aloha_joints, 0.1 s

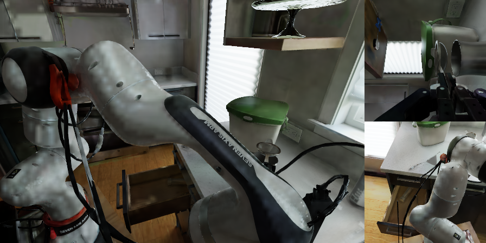R joints -52 19 -19 -116 94 84 136, 451 -442 201, 94 35 0, 0 0 -100, 6. Camera 2 -576 546, 61 66 -44, 73 -68 -1
[-0.912, 0.338, -0.337, -2.021, 1.640, 1.467, 2.368, 0.07]

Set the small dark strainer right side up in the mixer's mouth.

[-0.909, 0.322, -0.336, -2.035, 1.638, 1.482, 2.365, 0.00]
